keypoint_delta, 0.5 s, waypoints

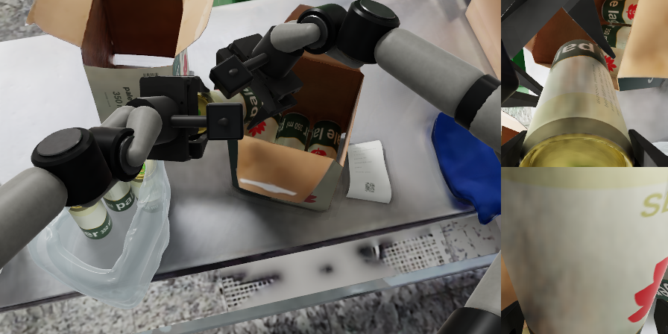R -20 783 492, -51 83 -22, -63 -19 75, 75. L -65 713 433, 46 71 53, 2 59 -81, 56. Camera 1100, 0 90 44, 100 0 0

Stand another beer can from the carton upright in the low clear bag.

R521467510508504500501503506 L498500501499494509499507491
